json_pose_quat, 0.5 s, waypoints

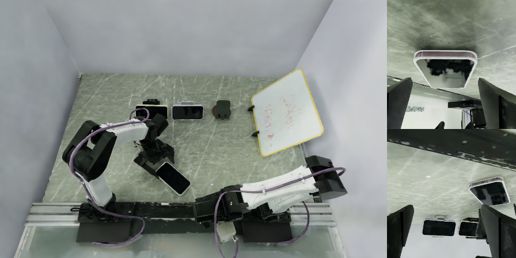R 43 -90 89, 26 8 -96, -33 94 -1, 87. L 177 97 38, -18 -19 -97, 76 -65 -1, 87. Camera -199 26 965, 52 -5 -85, -1 -100 5
{"right": {"position": [0.043, -0.090, 0.089], "rotation": [0.137, -0.167, 0.976, 0.019], "gripper": 0.087}, "left": {"position": [0.177, 0.097, 0.038], "rotation": [0.050, 0.901, 0.414, -0.121], "gripper": 0.087}}

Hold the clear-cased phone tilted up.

{"left": {"position": [0.177, 0.098, 0.016], "rotation": [0.051, 0.901, 0.414, -0.118]}}
